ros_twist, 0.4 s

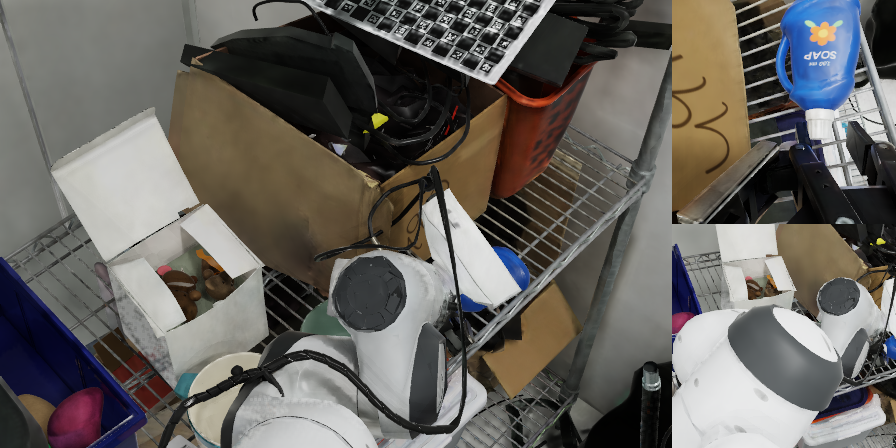R 630 -337 45, 22 -58 -78, -94 9 -33, 34. Camera 169 237 1030, 49 -43 -76, -66 -76 0

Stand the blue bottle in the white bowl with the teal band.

twist: {linear: {x: -0.002, y: -0.013, z: -0.017}, angular: {x: 0.01, y: 0.00, z: 0.00}}
gripper: {position: 0.034}
